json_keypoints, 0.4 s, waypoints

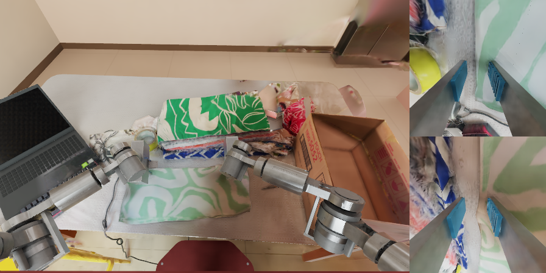R 475 -96 29, 36 2 -93, -93 -5 -36, 32. L 452 236 25, 32 1 -95, -95 -5 -32, 31. Base. Head 0 53. Camera 59 -1 755, 61 0 -79, 0 -100 0
{"right": {"points": [431.6, -98.6, 140.8, 499.2, -94.4, 38.4, 450.7, -97.0, 19.5]}, "left": {"points": [413.7, 234.1, 138.9, 427.8, 234.5, 17.0, 476.1, 237.1, 33.3]}, "base": [0.0, 0.0, 0.000], "head": [0.000, 0.920]}

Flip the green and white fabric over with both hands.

{"right": {"points": [431.8, -97.9, 135.0, 499.7, -93.8, 32.7, 450.9, -96.4, 13.6]}, "left": {"points": [413.5, 233.9, 137.5, 428.4, 234.5, 15.8, 475.9, 236.9, 32.1]}, "base": [-0.4, -0.3, -0.001], "head": [0.000, 0.918]}
